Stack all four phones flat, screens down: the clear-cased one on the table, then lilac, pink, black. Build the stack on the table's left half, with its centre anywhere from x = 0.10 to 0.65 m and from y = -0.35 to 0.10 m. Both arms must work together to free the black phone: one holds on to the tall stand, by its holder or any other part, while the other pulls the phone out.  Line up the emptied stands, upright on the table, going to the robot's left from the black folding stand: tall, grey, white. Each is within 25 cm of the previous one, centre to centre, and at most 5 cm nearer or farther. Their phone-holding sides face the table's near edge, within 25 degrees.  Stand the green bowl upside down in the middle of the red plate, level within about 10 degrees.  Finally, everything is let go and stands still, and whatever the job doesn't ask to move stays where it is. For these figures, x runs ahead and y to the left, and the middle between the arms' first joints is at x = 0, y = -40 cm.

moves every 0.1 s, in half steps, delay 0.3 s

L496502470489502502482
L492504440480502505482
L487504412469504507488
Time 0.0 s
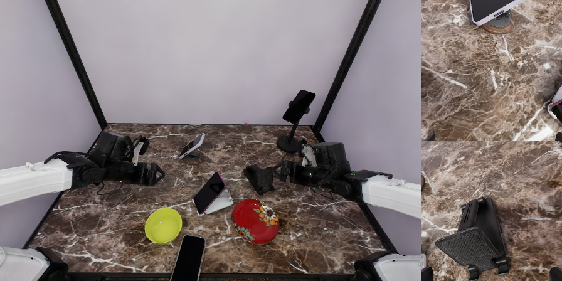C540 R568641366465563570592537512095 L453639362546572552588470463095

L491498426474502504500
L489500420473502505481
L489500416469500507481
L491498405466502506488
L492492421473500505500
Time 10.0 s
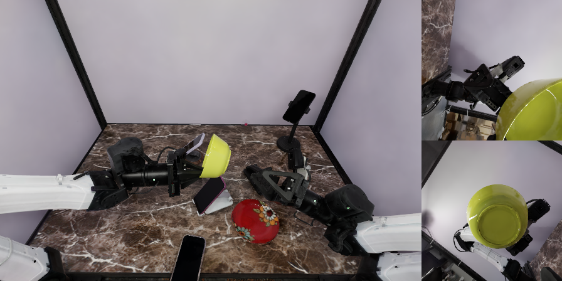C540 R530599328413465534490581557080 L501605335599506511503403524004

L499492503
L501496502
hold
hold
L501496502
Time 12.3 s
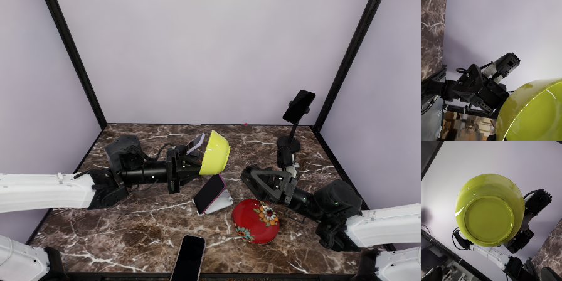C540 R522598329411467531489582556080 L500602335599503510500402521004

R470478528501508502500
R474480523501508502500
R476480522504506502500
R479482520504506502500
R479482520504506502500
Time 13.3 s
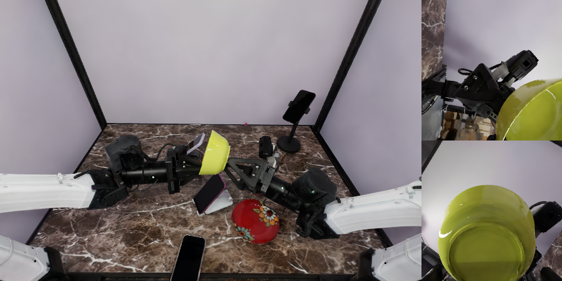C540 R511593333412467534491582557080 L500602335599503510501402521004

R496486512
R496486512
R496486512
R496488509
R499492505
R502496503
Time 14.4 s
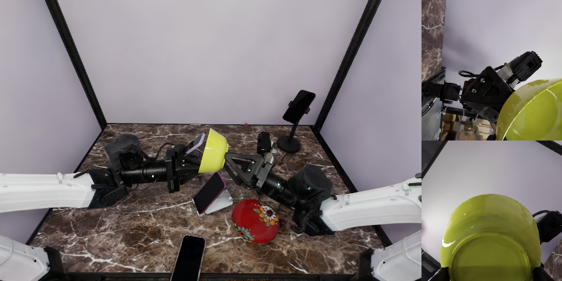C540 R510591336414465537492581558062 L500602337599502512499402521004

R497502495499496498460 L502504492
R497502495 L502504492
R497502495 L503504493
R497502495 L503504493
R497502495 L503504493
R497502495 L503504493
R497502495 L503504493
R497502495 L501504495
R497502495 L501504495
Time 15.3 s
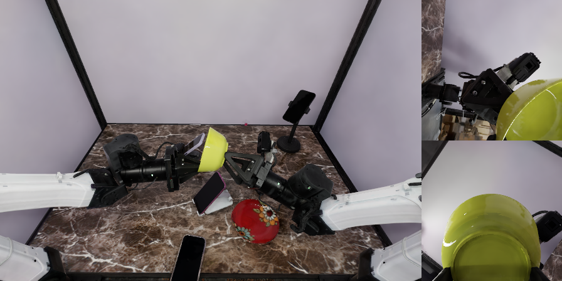C540 R510591336414465537492581558062 L500601337599502512499402521004

R497504495 L501504495
R497502495 L501504495
R497502495 L501504495
R497502495 L501504495
R498502497 L501504495
R498502497 L501504495
R498502497 L501504495
R497504495 L500504496501502502537
R497504495 L500504496501502502537
L499504498501500502528
R507490508501506506490 L492502514
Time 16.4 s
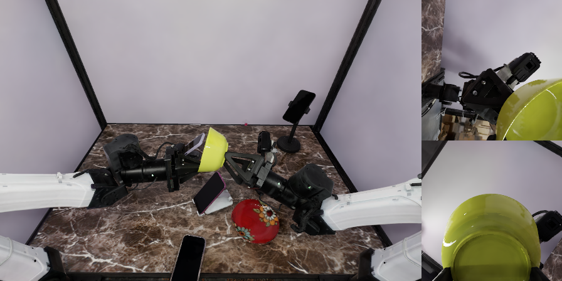C540 R510592335413466536492582557062 L500602336599502511500402522011

R510488513501508506490 L493500519502494499500
R510488513501508506490 L493500516
R509488511501506506490 L494500513
R509488511501506506490 L496498512
R519498500502508496490 L471498506
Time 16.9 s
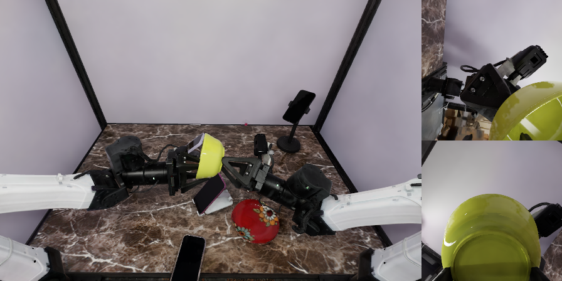C540 R508593333411469533492582556062 L501602334600503508501402521039

R528508492503510486490 L447498502
R525514487503510470490 L426498493
R518528487504512456490 L420494480
R506548491502512441490 L447498478
R498570497498510431490 L474508481497506502500
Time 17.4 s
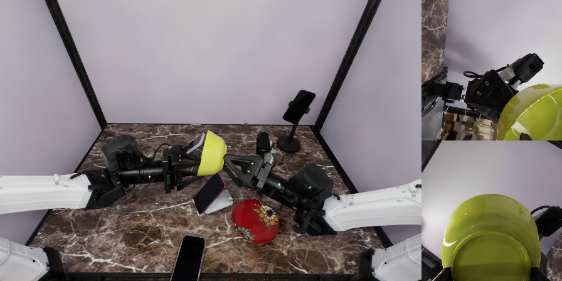C540 R512589333412469536495581558062 L493601336599502513499402520039

R497578495495508426490 L496518486494508506500
R506580491495506426490 L500522488492506507500
R518584487494504424490 L501520490494504506500
R527586483492502425490 L500518493496504505500
R535588481491500426490 L500514493
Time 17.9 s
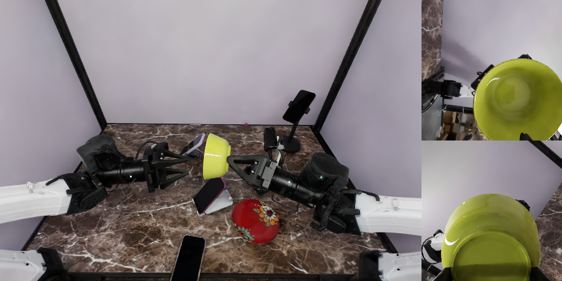C540 R513592332409493541520579558062 L488599335599500512498402519039

R540590478489498427490 L501510495
R549590477486496427490 L501506497
R554588477486496427490
R560584475485496429490
R565584477484496430490
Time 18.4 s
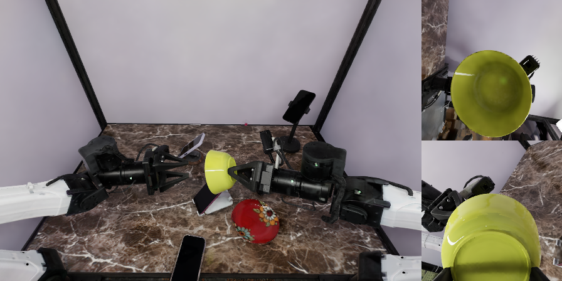C540 R517602331414528542548570553062 L488601334599502510500402521039

R568586480482496431490
R569588482479494431490
R568588485479494431490
R570586488479494431490
R568584492480492432490
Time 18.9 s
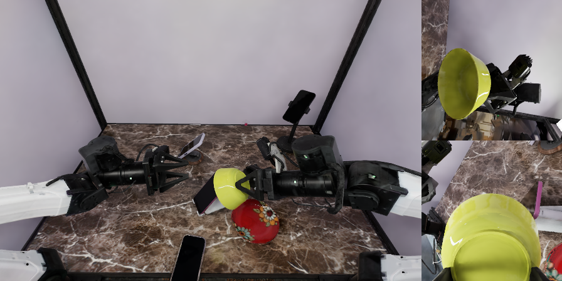C540 R525613328430562536571552548062 L488602334599502510500402521039

R567582495480490432490
R563582499481486434490
R560580503482482436490
R555582506485476437490
R553582510486472438490
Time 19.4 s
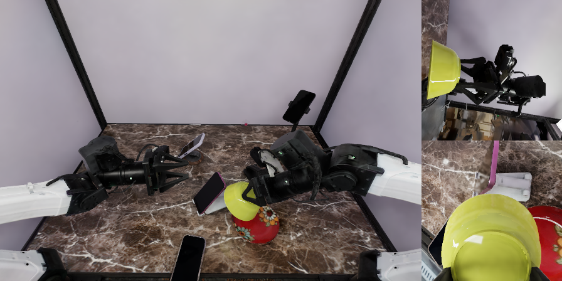C540 R532626330455585527584529546062 L488602334599502510500402521039

R547582509489470446490
R544576506491470454490
R540556501493476465490
R535546495495480473490
R531540493495486480490
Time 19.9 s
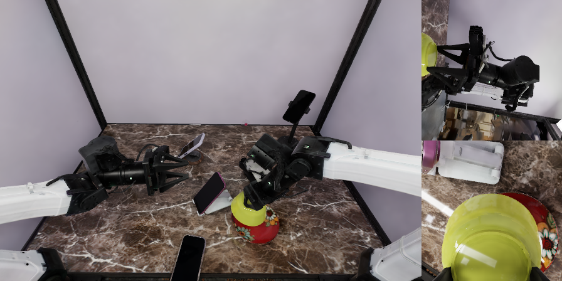C540 R535639334477596518583509555062 L488602334599502510500402521039

R528540492494488483490
R528542492492490484490
R530540489492492484490
R531538486493494485490
R532538483493496488490
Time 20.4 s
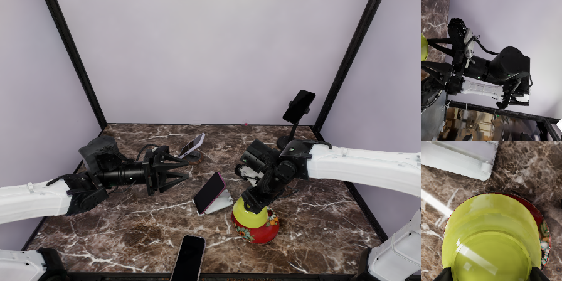C540 R536644336483597518579503561062 L488602334599502510500402521039

R529538482493496488490
R529540482493496488490
R527538483493498488490
R529534482493498488490
R529530482491498489490
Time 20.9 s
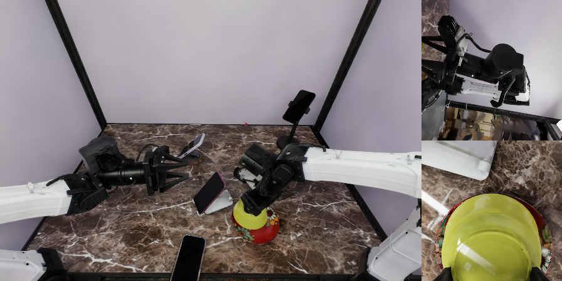C540 R536648337484597518579502562062 L488602334599502510500402521039

R531526481490498487490
R530524480490498487490
R531524479490496487490
R531524479490498487490
R530524480490498487490
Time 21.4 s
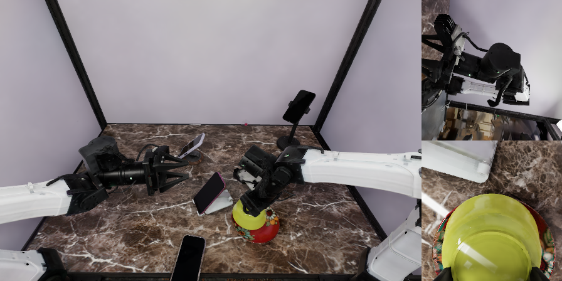C540 R536649337483597518578502562062 L488602334599502510500402521039

R526518482491498489490
R518510487493498492490
R514506489494498494490
R513506490494500494490
R513506490494500494490
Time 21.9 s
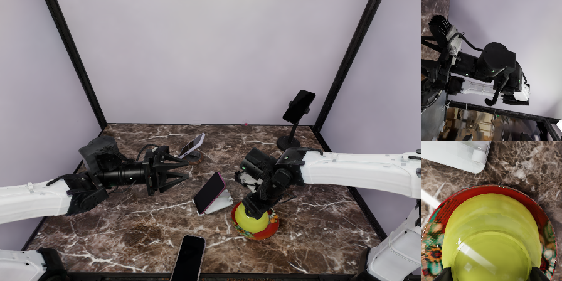C540 R538651336486598517578501563062 L488602334599502510500402521039

R511506491495500496490
R511506491495500496490
R511506491497500495490
R511506491497500495490
R509506492
R504504495
hold
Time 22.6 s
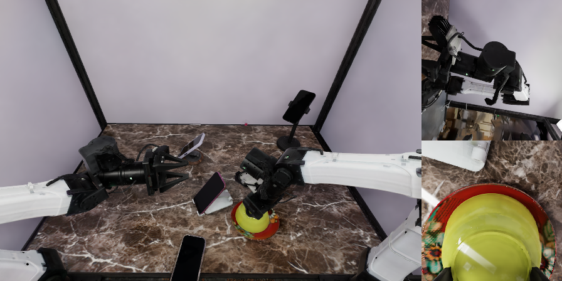C540 R539651335487598515577501563062 L488602334599502510500402521039

R497502502
R497502502
R497502502
R497502502
R498502504
R498502504
R497502502
R498502504
R497502502501502502523 L485514507510494513517
R497502502501502502523 L472528515520488525517
R498500504501502502522 L453542523525484538526
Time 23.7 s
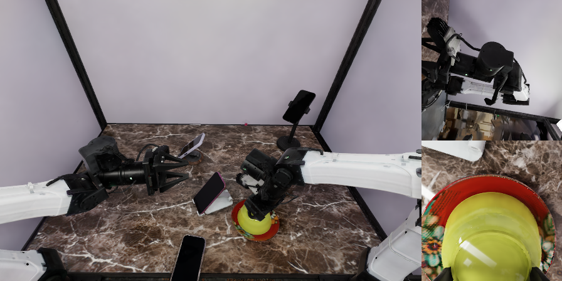C540 R540652334488598514577500563062 L488602334599502510500402521039

R483486515507500508500 L442544532529480543516
R470450516509506511500 L439544539530478545526
R462420511508512509500 L440540541528480546517
R463412508506514510500 L451528534523484538510
R447416497503524510500 L446524538524484539508
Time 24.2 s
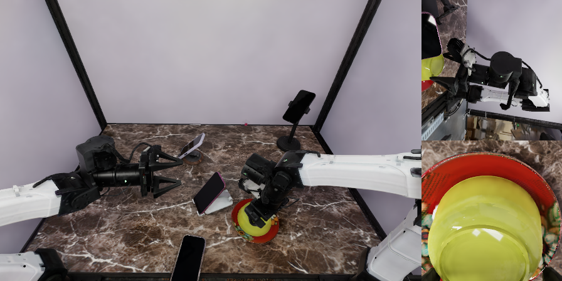C540 R542653332493599511578499562084 L480610338596520520519402507082

R442432481497534507500 L438524540525482541508
R449448482496530505500 L448514534521486534506
R439458481494536506507 L444510534521486534500
R435464478492542507507 L442510535521486534500
R434464479494540509500 L444506534520486533500
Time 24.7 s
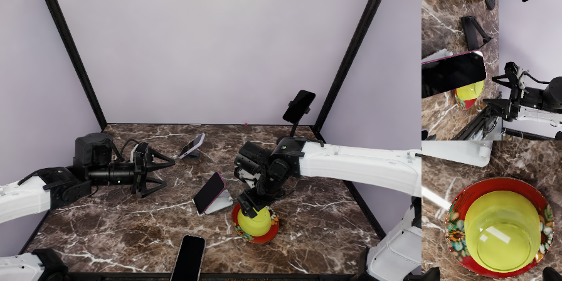C540 R532641332490599513585502552085 L471617344587538532541409498094

R422464472495542510500 L437504536521486534500
R424466467493546511500 L436502537520486537500
R428466469493542511500 L437498536518486534500
R423472462491544512500 L433498536519486535500
R425474457489546513500 L430500535518488538500
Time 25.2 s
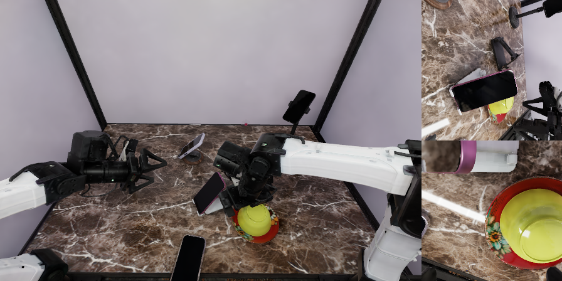C540 R520637327491599511595505532090 L461621351575551543558419494094

R428476457489542513500 L431500532517488536500
R424482448488542514500 L427498535517488539500
R424486443486544515500 L425498534518488541500
R426486444486542515500 L428496532514490538500
R424494441486542515500 L425496534515490540500
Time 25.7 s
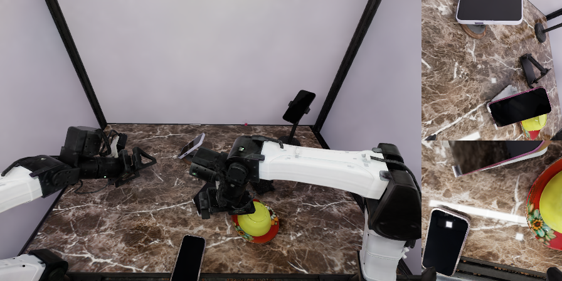C540 R508636321489599510599510512090 L451624356562559552573432491094

R423498439484544517500 L422498533513490541500
R426500440484542517500 L425498531510490540500
R445496456488530514500 L417496534510490543500
R463488473491520512500 L410494536512490547500
R475480489495512510500 L422492529510492540500
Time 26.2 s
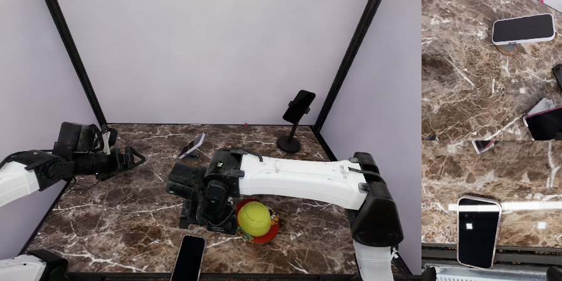C540 R496639310487599506598513486090 L437626362542567561588453491094

R476476496496506512500 L419492528509492541500
R478480495497504511500 L424488525508494540500
R482484494496502509500 L422486526508492540500
R485484495498502508500 L441484519506494529500
R486486497500500507500 L450482514504494526500
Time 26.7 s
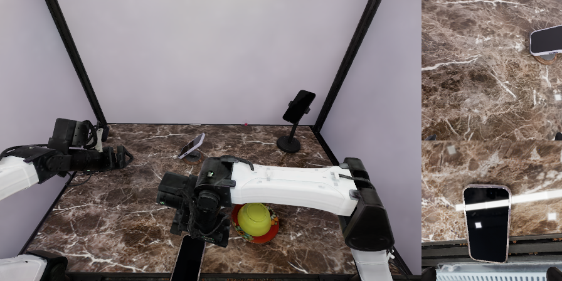C540 R493639308486599505597515480090 L423627368523571566596475493094

R492492498 L456482512505496523500
R495496499 L453482512503494521500
R496496498 L458482511502494520500
R496498498 L462482511503494517500
R497498499 L467480511502494515500
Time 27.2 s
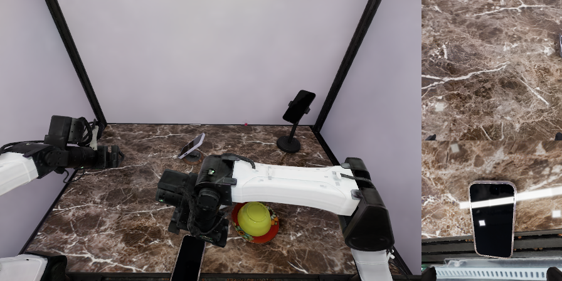C540 R492637308484599504596517478090 L416628370513572568599488494094

L467480508503494512500
L467480508503494512500
L469480507503494512500
L476480507502494508500
L483480506501496506500
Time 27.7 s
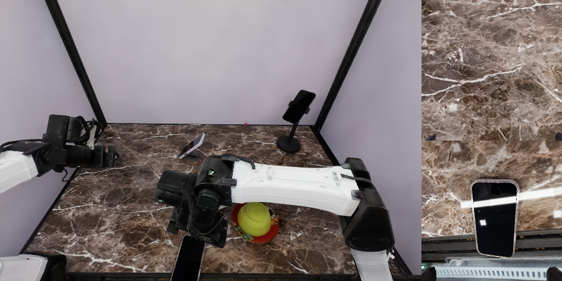C540 R492637308483598504596518479090 L411628371506572569600496495094

L485480507502496503500
L487478506
L487480506
L489480504
L490482503
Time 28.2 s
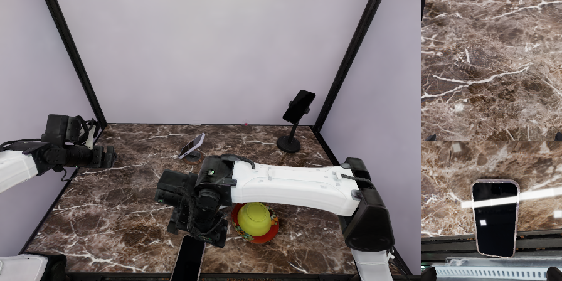C540 R491637308483598504596518479090 L410628372504573569600499495094

L493492500
L495500496
L498502497
hold
hold
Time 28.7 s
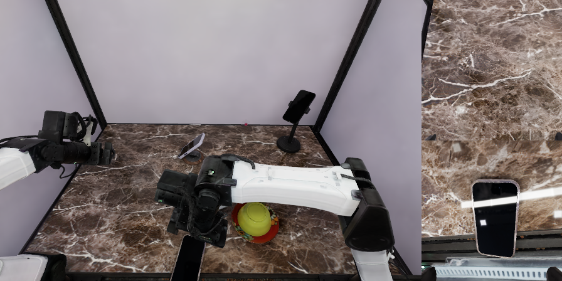C540 R491637308483598504596518479090 L409625373503572570600500496094

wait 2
R496528500498500492500
R488558500496498486500
R484568500497498483500
R479592501494498478500
R481596500495496477500
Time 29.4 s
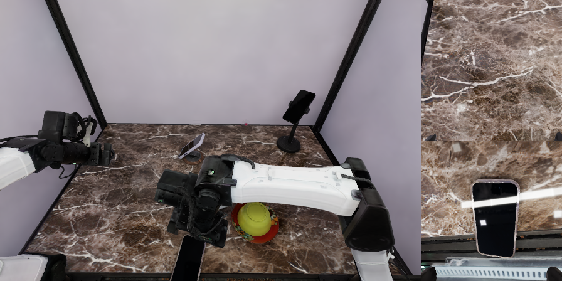C540 R491638308483598504596517479090 L409625372502572569600500497094

R485580498496496481500
R489572497495496484500
R493562497496496486500
R492556498498496489500
R495552499497496490500
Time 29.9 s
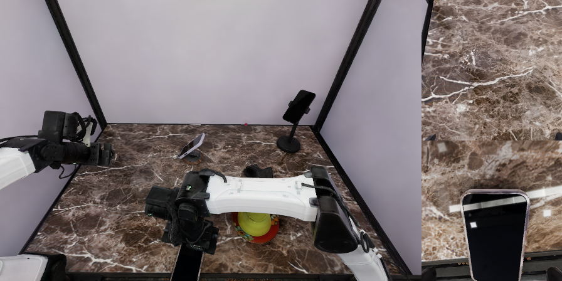C540 R488654308494600502598506479090 L409625372502572569600500497094

R495548499498496492500
R495542499499496494500
R495540499
R495540499
R499542498
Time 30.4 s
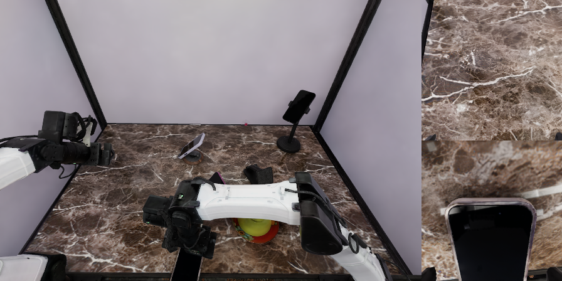C540 R487660308498600501598502479090 L409625372502572569600500497094

R503548498499496494500
R507552496498496492500
R508546498498496492500
R507540496498498492500
R509536495498498492500
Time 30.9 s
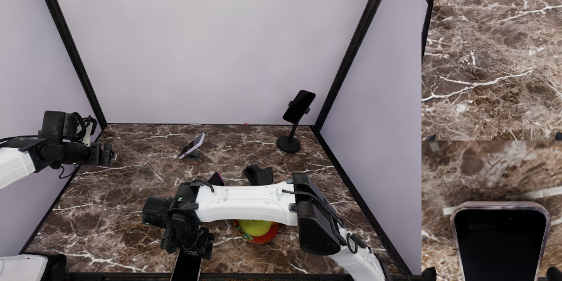C540 R486662308496600501598504479090 L409625372502572569600500497094

R510536497497498490500
R511536496497498490500
R511534496497498490500
R510530497498498492500
R507518496499498494500
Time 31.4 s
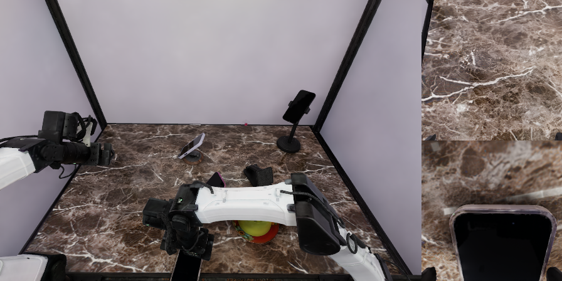C540 R486664308497600501598504479090 L409625372502572569600500497094

R505506497
hold
hold
hold
R497498499500498500460
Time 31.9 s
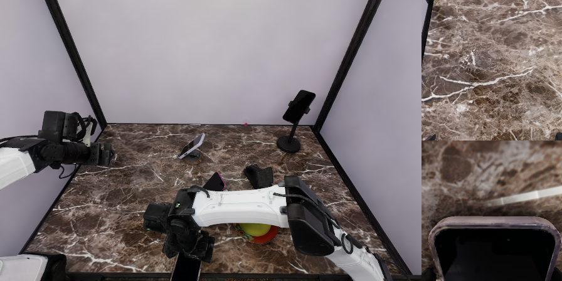C540 R487667308500600501598500480090 L409625372502572569600500497094

R499498498500498500460
R497498499498500501460
R497498499499500503460
R497498499499500503460
R498468504 L524502490499504487500
R497438507500500504490 L550502482499510475500
